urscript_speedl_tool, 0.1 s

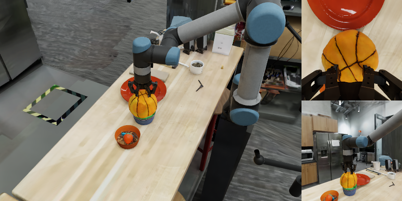R -38 895 983, 1 100 0, 100 -1 -5, 42. Camera 1051, 0 68 73, 100 0 0

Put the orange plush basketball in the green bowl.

speedl(in_tool([0.000, -0.003, 0.020, 0.04, 0.01, 0.00]), a=5)
rq_move(10)
